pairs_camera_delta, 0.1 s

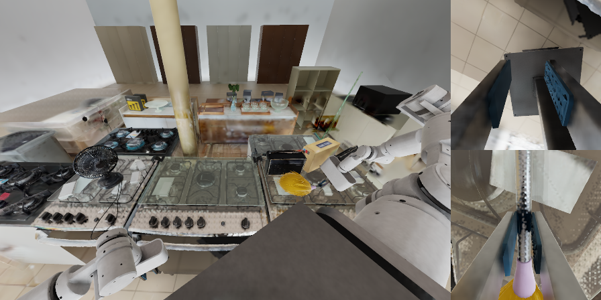R 562 205 887, -7 63 78, 25 76 -59, 12. L -272 446 549, -5 77 64, 89 -26 38, 30. Base. Head -33 37. Camera 771, 0 -81 -59

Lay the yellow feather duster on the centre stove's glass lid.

R: position x=+2 y=-6 z=-6 rotation rx=-0.1 ry=+0.2 rz=+0.1 grip=-12 | L: position x=+0 y=+0 z=+0 grip=-1 | base forward=+0 left=+0 turn_left=+0.0
